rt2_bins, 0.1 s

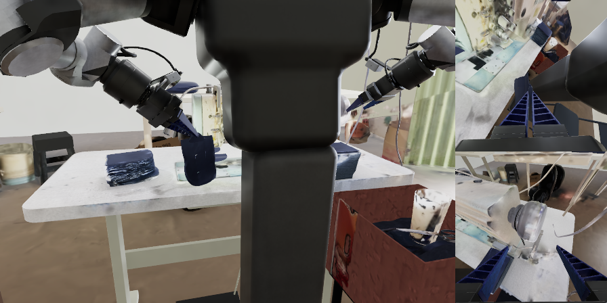R 245 -404 200, 75 34 -57, 41 -91 0, 103. L 97 164 171, 8 -79 -61, -79 -43 44, 9. Camera -610 235 331, 94 -21 -28, -22 -98 0

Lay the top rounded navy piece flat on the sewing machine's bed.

0 128 128 128 128 128 128 0 126 118 124 128 127 118 255
